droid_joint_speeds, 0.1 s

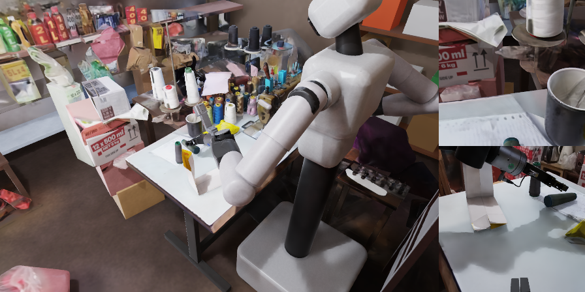R joints -58 23 3 -125 5 -15 42, 194 -61 129, 51 82 -24, 85 -53 0, 0. L joints -12 48 49 -103 -57 11 34, 500 199 73, 86 -12 -50, -14 -99 0, 52. Camera -284 864 861, 53 -57 -63, -73 -68 -1

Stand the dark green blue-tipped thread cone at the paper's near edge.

[0.00, 0.00, 0.00, 0.00, 0.00, 0.00, 0.00, 1.00, 0.24, 0.33, -0.08, -0.51, -0.10, -0.04, 0.21, 0.26]
